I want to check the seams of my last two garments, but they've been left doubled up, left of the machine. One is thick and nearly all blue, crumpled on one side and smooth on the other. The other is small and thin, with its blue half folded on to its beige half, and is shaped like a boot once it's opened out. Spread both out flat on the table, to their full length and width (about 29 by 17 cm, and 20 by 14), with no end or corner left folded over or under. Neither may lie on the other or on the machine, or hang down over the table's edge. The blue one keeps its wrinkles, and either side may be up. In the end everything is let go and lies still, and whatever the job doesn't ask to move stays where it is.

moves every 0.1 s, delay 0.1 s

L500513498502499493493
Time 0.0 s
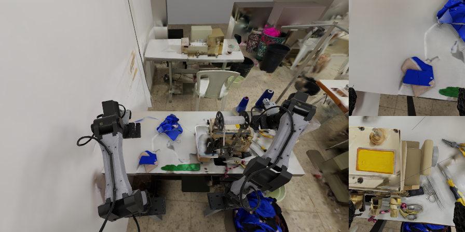C551 R605653354496590544600502506094 L443653344498589546599497510094

L499527495504497486493
L500536494506497479491
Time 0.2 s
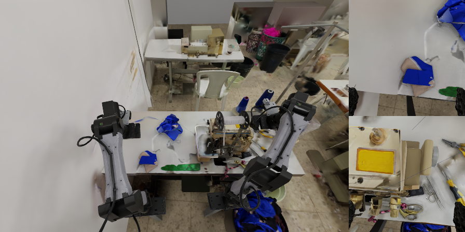C551 R605653354496590544600502506094 L442656343499590544599495512089

L503531497511497477494
L507526502515499476490
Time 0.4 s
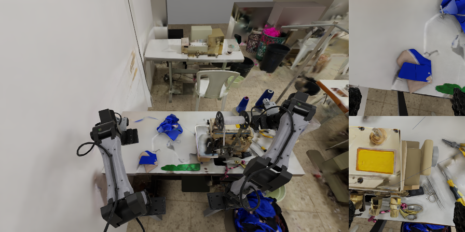C551 R605653354496590544600502506094 L441665340506590543597485518084

L509525504517500476493
L508525504517500476490
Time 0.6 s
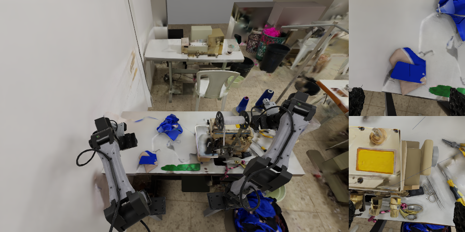C551 R605653354496590544600502506094 L440673338517587547593470522076

L508524505517500476494
L507524505518500476490
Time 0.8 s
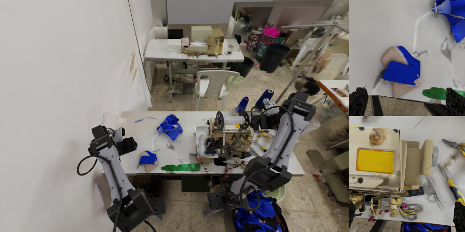C551 R605653354496590544600502506094 L440680337526582551587458524070

L507525504518500477492
L507514505516502483495
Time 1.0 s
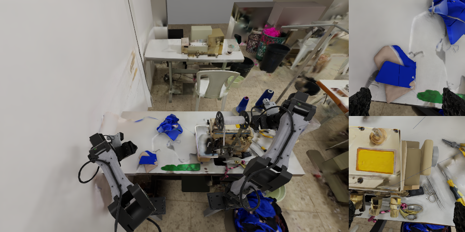C551 R605653354496590544600502506094 L440685336531578554583450525065

L506515505515502483492
L505520505515501481493
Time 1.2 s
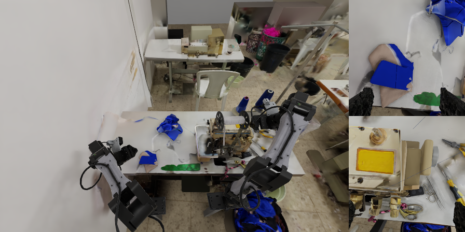C551 R605653354496590544600502506094 L440689335537572558578442523061

L505519502512500483500
L505522501512500482493
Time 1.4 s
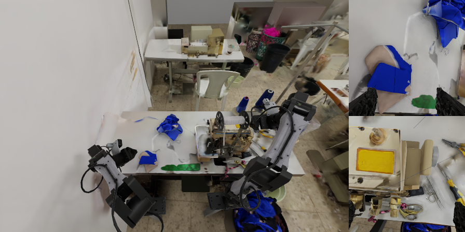C551 R605653354496590544600502506094 L440694335542567561572435522056

L503521502514499482493
L503517501512499484500
